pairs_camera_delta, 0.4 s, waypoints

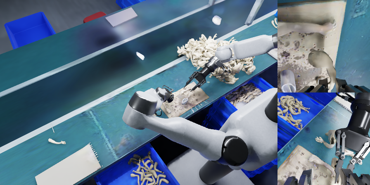R 297 -20 1229, -70 70 14, -72 -69 -11, 40. L 217 11 1292, 47 -6 88, -57 -79 25, 12. Camera 1137, -2 -57 -82

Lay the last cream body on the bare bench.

R: position x=+26 y=-16 z=+1 rotation rx=-0.1 ry=-0.1 rz=-0.1 grip=+1 | L: position x=+22 y=+2 z=+31 rotation rx=-2.0 ry=+0.8 rz=-0.8 grip=-12
